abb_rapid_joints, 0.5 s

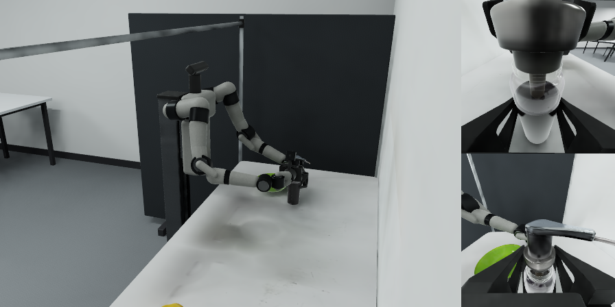R joints -11 23 -12 -87 26 -5 -78, 550 -30 186, 4 100 1, 100 -4 1, 52. L joints -15 9 -16 -63 10 -17 -78, 551 -36 92, -1 -99 -11, -100 1 0, 58. Torso joints 613. Base. Camera 890 -1789 898, -33 88 -34, 94 35 0
T_ROB_R: MoveAbsJ [-10.6,23.1,-12.0,-86.9,26.0,-5.3,-78.3], vmax, fine, tool0;
T_ROB_R: g_MoveTo 52.4;
T_ROB_L: MoveAbsJ [-15.1,8.7,-15.9,-62.7,10.1,-17.4,-78.0], vmax, fine, tool0;
T_ROB_L: g_MoveTo 58.4;
Set_torso [613.4];
Set_base [0.0,0.0,0.0];

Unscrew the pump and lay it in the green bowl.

T_ROB_R: MoveAbsJ [-10.6,24.0,-12.0,-87.2,26.4,-5.3,-78.2], vmax, fine, tool0;
T_ROB_R: g_MoveTo 11.4;
T_ROB_L: MoveAbsJ [-14.9,8.5,-16.3,-63.1,10.1,-17.2,-78.0], vmax, fine, tool0;
T_ROB_L: g_MoveTo 17.3;
